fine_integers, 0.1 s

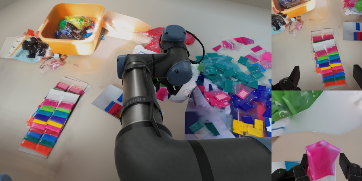R 722 -63 79, 0 0 -100, -16 -99 0, 55. L 373 373 437, 50 3 -87, 0 -100 -4, 88. Camera 196 -186 770, 55 27 -79, 44 -90 0
72231,-6275,7879,31273,-2547,-21,5489,37319,37282,43734,-29991,195,-8001,8759

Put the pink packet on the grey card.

68630,3258,5450,31254,-2791,-22,1480,37320,37283,43733,-29991,195,-8001,8760
